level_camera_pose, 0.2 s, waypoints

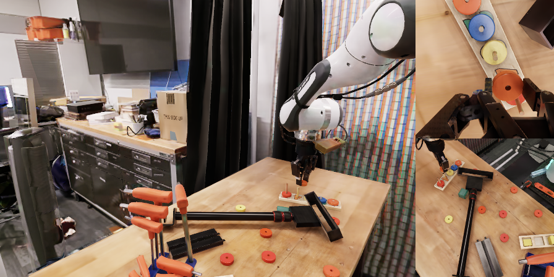R 347 392 848, 0 100 2, -78 1 -62, 35. Camera 475, -1 25 97, 100 2 0
R587598462500600502422501438035

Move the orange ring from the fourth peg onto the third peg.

R592599459500600500421500439000
